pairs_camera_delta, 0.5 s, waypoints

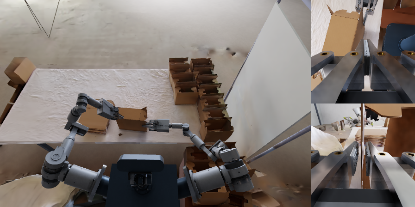R -91 168 1317, -99 -1 14, 9 -82 56, 11. L -233 93 1135, 45 40 80, 13 86 -50, 0. Camera 1306, 0 -56 -83

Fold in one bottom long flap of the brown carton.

R: position x=-32 y=-14 z=-15 rotation rx=+0.0 ry=+0.0 rz=+0.1 | L: position x=+3 y=+0 z=+0 rotation rx=+0.2 ry=+0.2 rz=+0.2
